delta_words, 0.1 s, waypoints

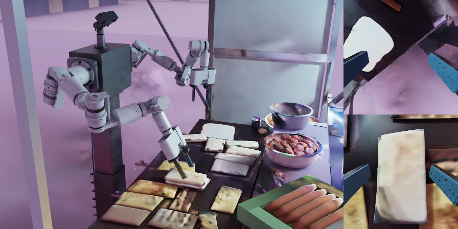R 66 779 1443, 45 88 -13, -33 3 -94, 93. L 174 689 2174, -7 100 2, -87 -5 -48, 94. Camera 847, 0 34 94, 100 0 0

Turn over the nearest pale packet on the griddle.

R up 18 tipaway 0 close 1 L near 1 tipaway 0
